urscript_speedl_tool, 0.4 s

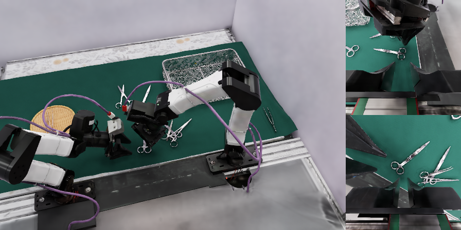R -82 960 629, -32 91 26, 63 0 77, 21. L -162 959 611, 91 37 18, 20 0 -98, 46. Camera 1008, 0 78 62, 100 0 0

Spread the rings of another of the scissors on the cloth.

speedl(in_tool([0.009, 0.006, 0.030, 0.00, -0.01, 0.00]), a=5) # right
rq_move(194) # right
speedl(in_tool([-0.005, -0.003, 0.057, -0.01, -0.01, -0.03]), a=5) # left
rq_move(125) # left
